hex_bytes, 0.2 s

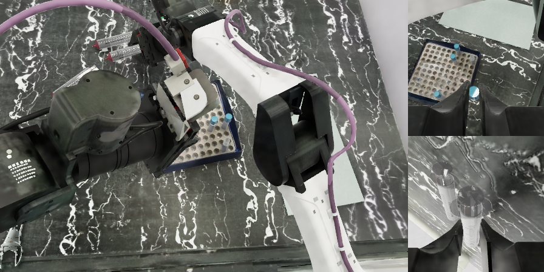R -50 665 498, -32 83 46, 37 56 -74, 21. L 51 476 217, 79 39 47, 51 0 -86, 14. Camera 703, 13 90 41, 99 -14 0

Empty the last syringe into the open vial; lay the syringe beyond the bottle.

80B83F8487D480C7FCFFF800800800800800800FFF
